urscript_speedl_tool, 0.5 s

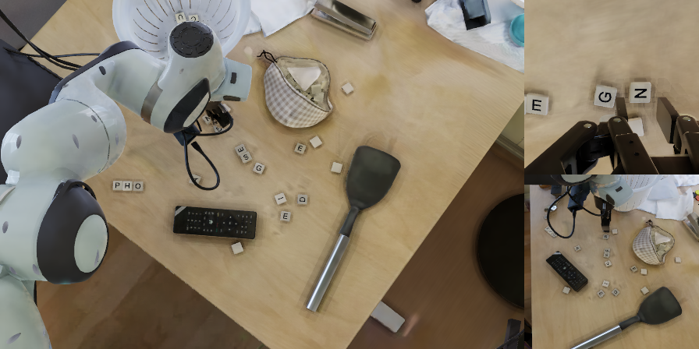R -108 1390 499, 2 100 0, -61 1 79, 31. Camera 1421, 0 97 26, 100 0 0

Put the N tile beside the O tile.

speedl(in_tool([0.001, 0.001, 0.000, 0.01, 0.01, 0.01]), a=5)
rq_move(163)
